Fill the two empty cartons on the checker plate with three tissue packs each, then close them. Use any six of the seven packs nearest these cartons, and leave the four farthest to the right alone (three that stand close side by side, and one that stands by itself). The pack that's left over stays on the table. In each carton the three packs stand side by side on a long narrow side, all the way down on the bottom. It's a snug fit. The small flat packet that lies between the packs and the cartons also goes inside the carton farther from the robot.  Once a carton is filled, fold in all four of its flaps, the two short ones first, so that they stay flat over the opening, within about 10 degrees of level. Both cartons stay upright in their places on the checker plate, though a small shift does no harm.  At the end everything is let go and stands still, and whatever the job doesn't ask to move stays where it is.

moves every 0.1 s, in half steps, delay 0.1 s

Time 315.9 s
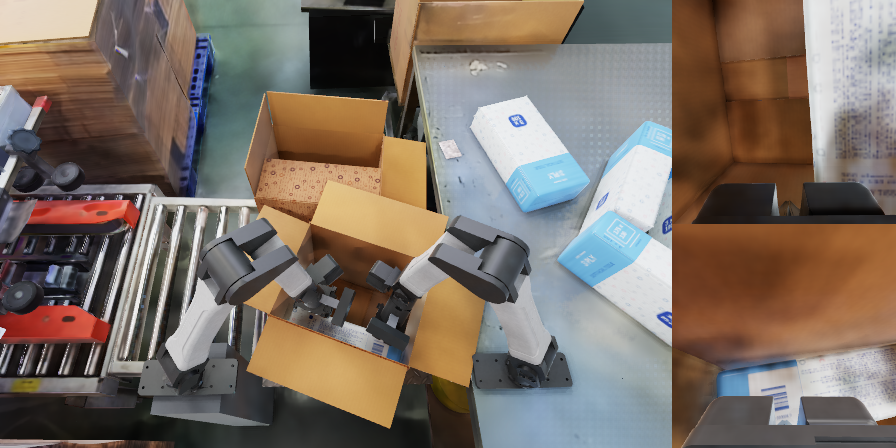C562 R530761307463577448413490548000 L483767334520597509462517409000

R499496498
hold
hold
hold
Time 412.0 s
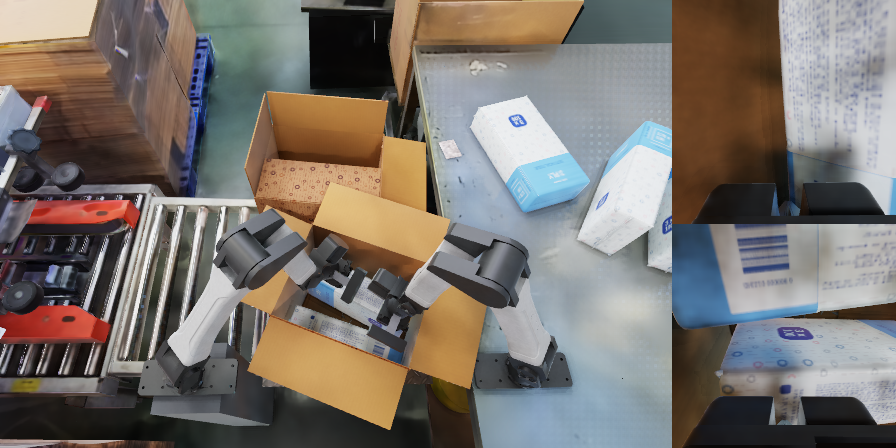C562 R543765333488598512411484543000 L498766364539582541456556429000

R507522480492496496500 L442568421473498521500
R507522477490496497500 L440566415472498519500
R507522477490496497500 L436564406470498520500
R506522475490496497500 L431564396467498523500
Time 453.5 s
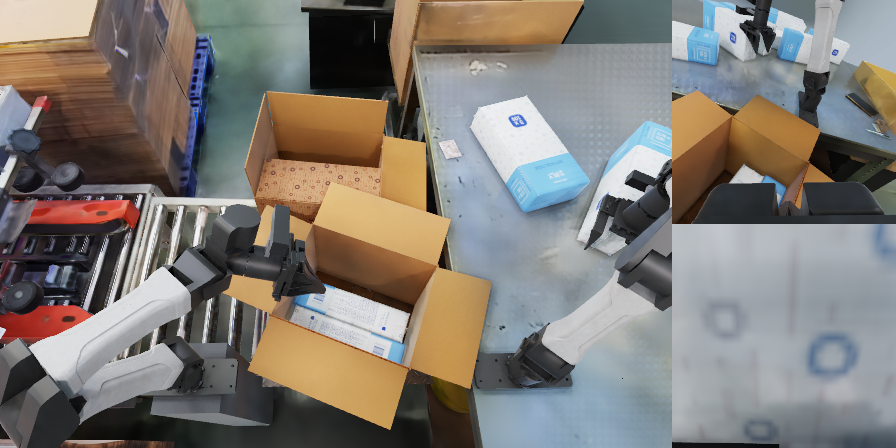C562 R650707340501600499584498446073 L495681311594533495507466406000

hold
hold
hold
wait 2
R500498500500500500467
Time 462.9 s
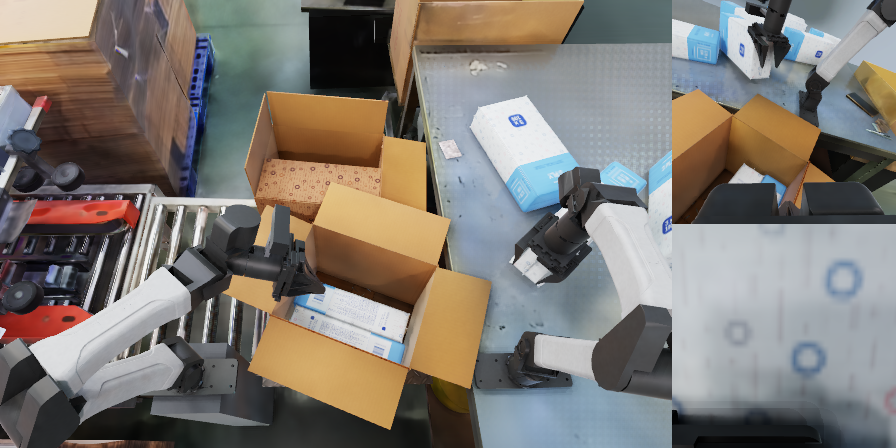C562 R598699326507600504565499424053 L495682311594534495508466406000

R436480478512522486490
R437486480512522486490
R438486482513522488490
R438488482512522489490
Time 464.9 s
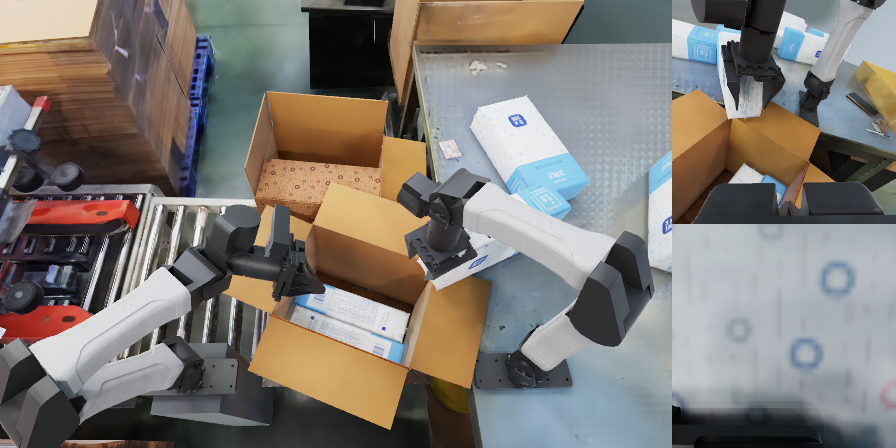C562 R544699330512599501545496411053 L495682311594534495508466406000

R496504505505508504490
R494510499502506503490
R491514494499506506490
R488516491499504508490
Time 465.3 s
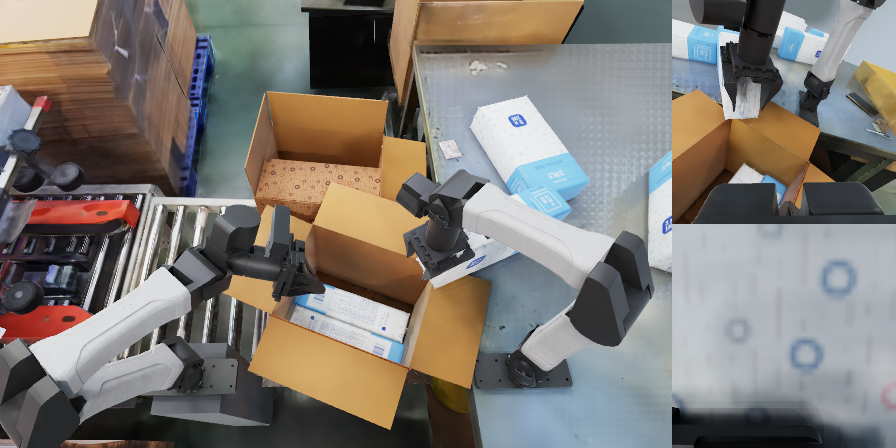C562 R543700331511599503543498410053 L495682311594534495508466406000

R484518489497504510490
R487512490496504508490
R484508489497504510490
R483508488497504510490
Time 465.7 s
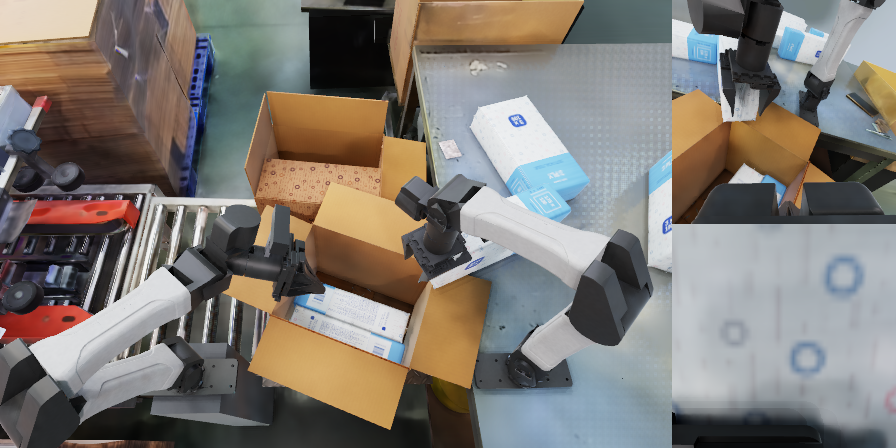C562 R542703331509600502542498409053 L495682311594534495508466406000

R484510485497502510490
R484510485496502511490
R482510486496502511490
R482508486496502511490
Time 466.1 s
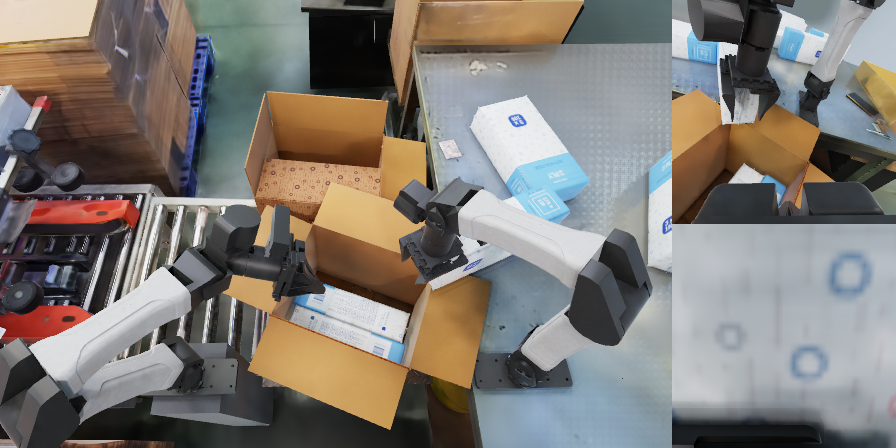C562 R540705330506600501542498409053 L495682311594534495508466406000

R483506488496502508490
R486506488496502508490
R487504490498502507490
R487504490498502507490
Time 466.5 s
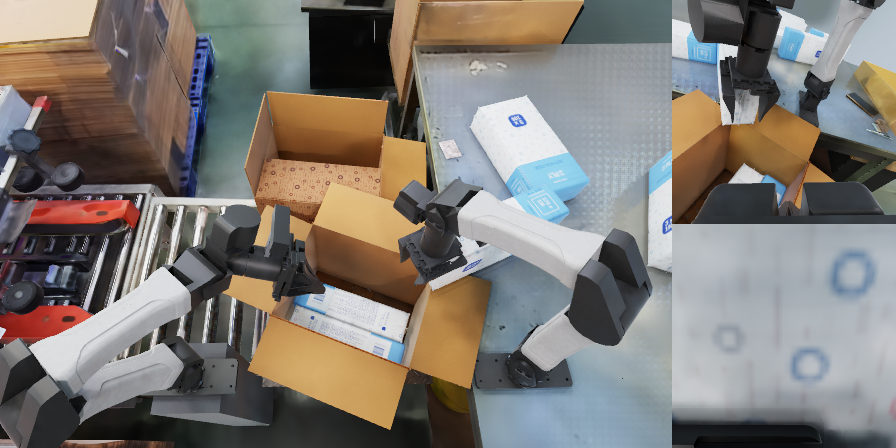C562 R540705330506600501542498409053 L495682311594534495508466406000

R487504490498502507490
R487504490498502507490
R487504490498502507490
R490502490498502507490
R492500493496502505490
R496500495
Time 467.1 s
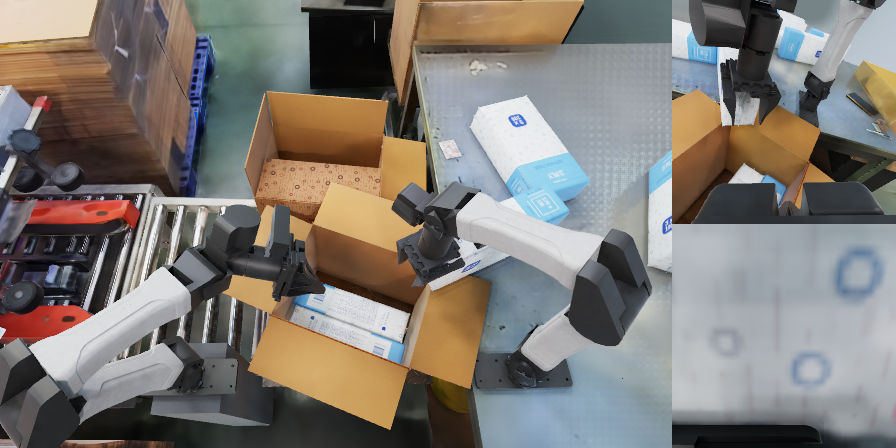C562 R539706329504600500542499409053 L495682311594534495508466406000

R498500497
hold
hold
hold
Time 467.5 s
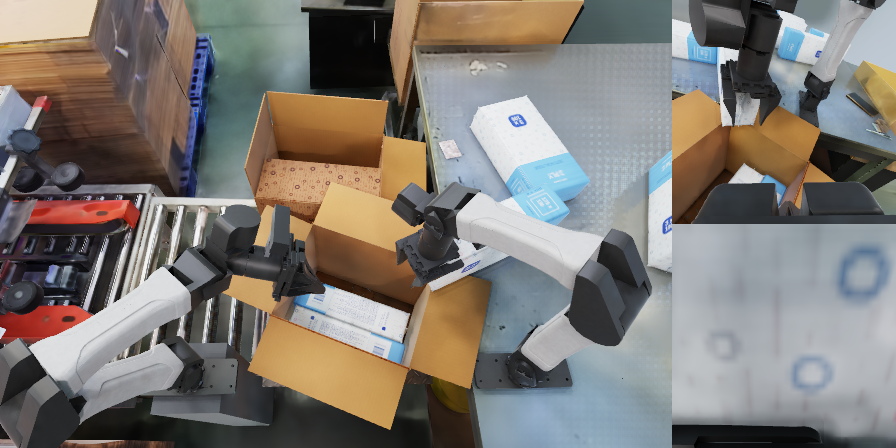C562 R538706329503600500542498409053 L495682311594534495508466406000

hold
R504500499
R504500499
R506500501
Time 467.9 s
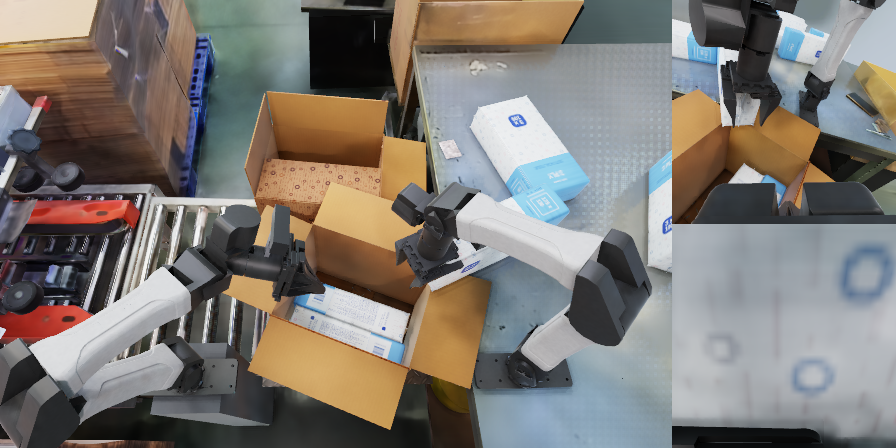C562 R538706328502600499542498409053 L495682311594534495508466406000

R506500501
R507500500502502499522
R508500501502502499522
R507500502500502497517
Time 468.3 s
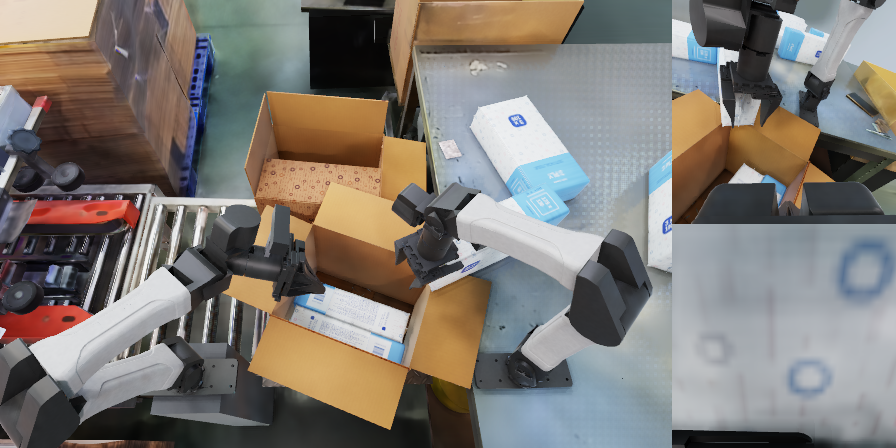C562 R538706328502600499541498409067 L495682311594534495508466406000

R504494502
R503494500
R503494500
R504494502
R503494500
R503494500
R503494500
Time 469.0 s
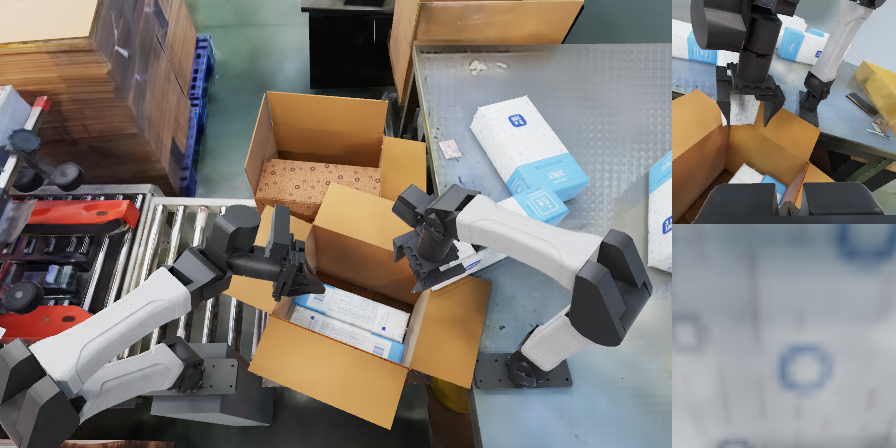C562 R538706328502600499541498409074 L495682311594534495508466406000

R503494500
R501496502
R501496502
hold
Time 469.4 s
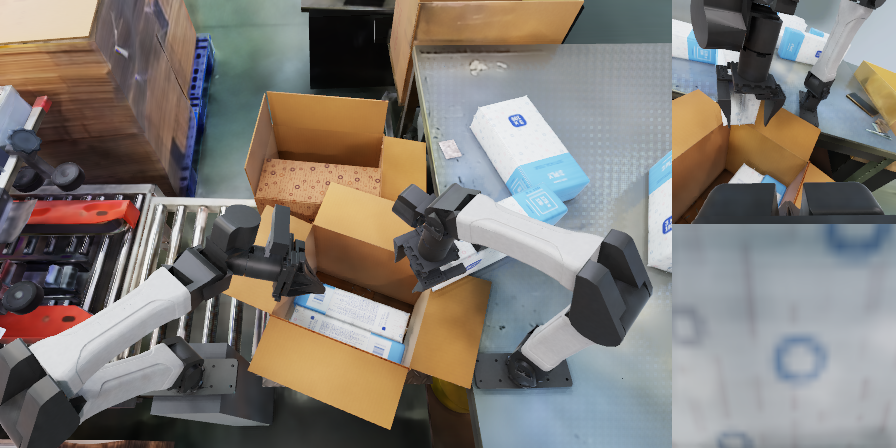C562 R538706328503600498541497409074 L495682311594534495508466406000

hold
hold
hold
R490470497
R481442494
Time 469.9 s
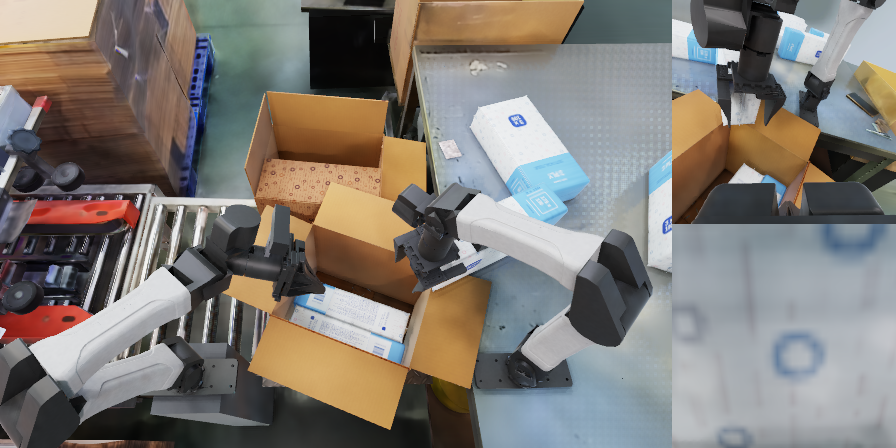C562 R538705328503600498541497409074 L495682311594534495508466406000

R478430494
R489434508494508509493 L496502498
R507446522486516515493 L495504496
R514460525484518515500 L494504495
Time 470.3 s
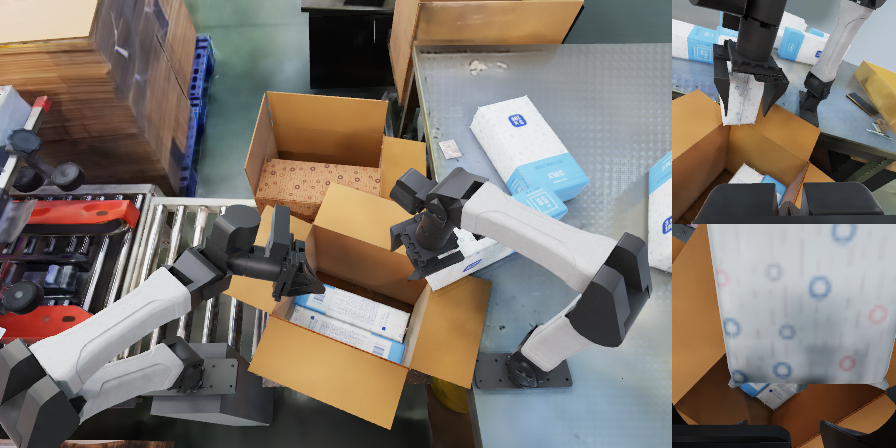C562 R535693331497600500539502408065 L495682311594534495508466406000

R519462538483520520496 L495504496
R517462542481518524494 L496504495
R512470536483512523500 L498504497
R520474543483512523495 L503500500
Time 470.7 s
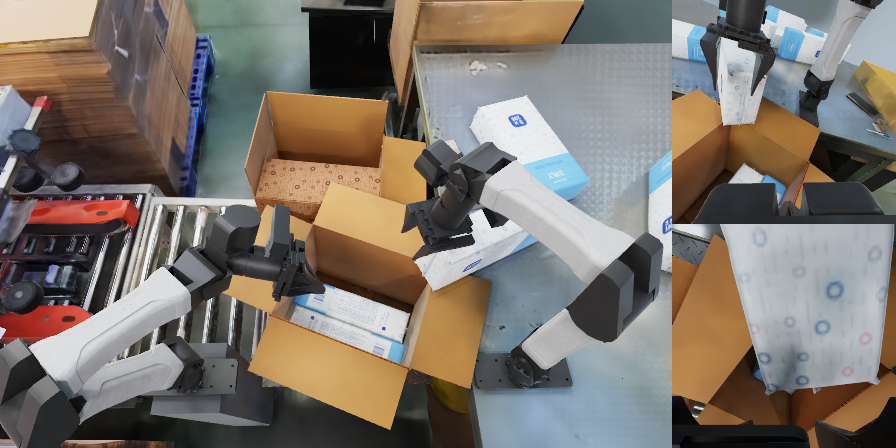C562 R539686339487599498526501403061 L495682311594534495508466406000

R523478543482512526493 L508496504
R520482540484510525500 L510494507
R532482546487512525493 L519490516
R534484545487512525489 L527486522
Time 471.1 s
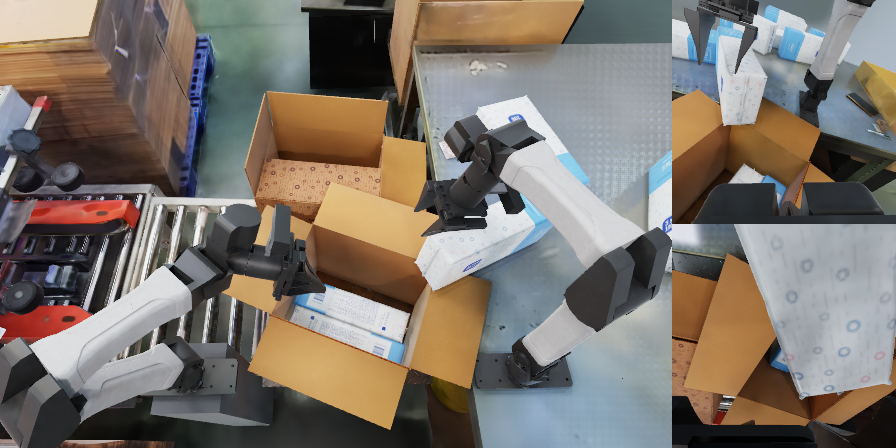C562 R544680348475597495515499401051 L495681312594534495508466406000

R535486546488512527500 L531484521503500500500
R542488549489514526493 L537482522
R545488546491512527490 L541482524
R547488545492512526500 L541482527
